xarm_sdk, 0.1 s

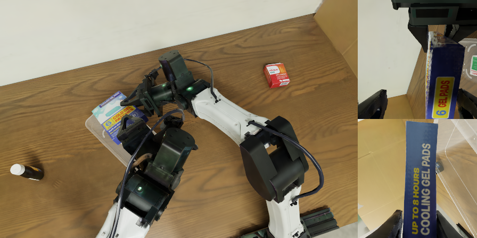R 462 64 174, 7 95 -31, -42 -25 -87, 27. L 371 54 241, 88 24 -41, -36 -24 -90, 60. Camera 154 -2 776, 35 -10 -93, -28 -96 0
right.set_servo_cartesian([462.1, 63.8, 173.7, -109.4, 22.1, -11.7])
right.set_gripper_position(238)
left.set_servo_cartesian([370.6, 53.9, 241.3, -114.7, -7.2, -71.2])
left.set_gripper_position(535)

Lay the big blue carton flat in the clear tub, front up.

right.set_servo_cartesian([448.8, 70.0, 188.3, -106.7, 22.4, -7.1])
right.set_gripper_position(0)
left.set_servo_cartesian([376.8, 61.4, 224.8, -115.9, -6.2, -69.5])
left.set_gripper_position(539)
